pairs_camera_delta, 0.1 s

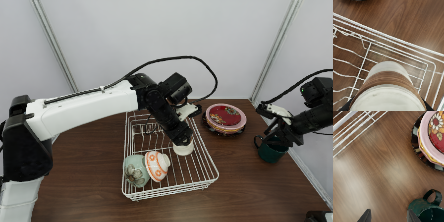R 348 89 520, -45 48 75, 56 -51 65, 41. L 52 88 527, 43 59 68, 49 48 -72, 64. Camera 582, 0 -77 -63

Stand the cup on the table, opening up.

R: position x=-21 y=-3 z=-10 rotation rx=+2.7 ry=-5.2 rz=+6.0 grip=+2 | L: position x=+7 y=-35 z=-29 rotation rx=-1.0 ry=+6.7 rz=-6.5 grip=-4
